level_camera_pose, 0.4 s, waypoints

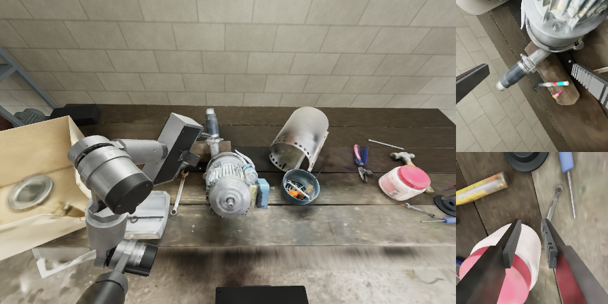R 795 584 249, 12 98 13, -24 15 -96, 22. L -79 425 317, 32 74 59, -51 66 -55, 92. Camera 701, 2 81 59, 100 -2 0
R699646312512598513476515404022 L480606329532574559449566445092

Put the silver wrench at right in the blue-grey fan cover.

R698666307499600499452499412021
